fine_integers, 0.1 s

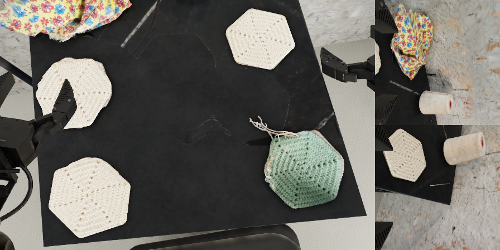R 484 -342 136, 78 23 -58, 28 -96 -1, 108. L 454 244 237, 90 -22 -38, -27 -96 -8, 98. Camera 136 -19 853, 29 2 -96, -14 -99 -6
48417,-34200,13606,-26509,-3772,-13652,10780,45370,24419,23737,25095,-4185,16906,9753

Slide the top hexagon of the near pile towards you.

48417,-34200,13606,-26509,-3772,-13652,10780,42827,26001,22177,25777,-6060,15560,9680
